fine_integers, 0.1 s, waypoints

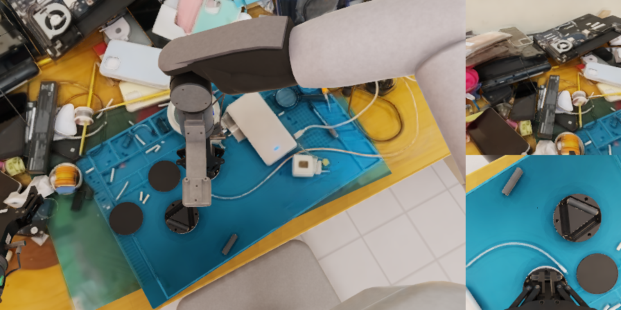R 388 3 36, -22 11 -97, 46 89 0, 7. L 469 323 126, 79 -20 -58, -26 -97 -3, 70. Camera 158 52 810, 29 -15 -95, -45 -89 0
38787,275,3614,-6793,-28197,-807,735,46877,32273,12570,26851,-3702,13891,7040

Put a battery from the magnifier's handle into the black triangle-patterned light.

39307,-47,5802,-7062,-29809,-335,4772,46877,32273,12570,26851,-3702,13891,7040
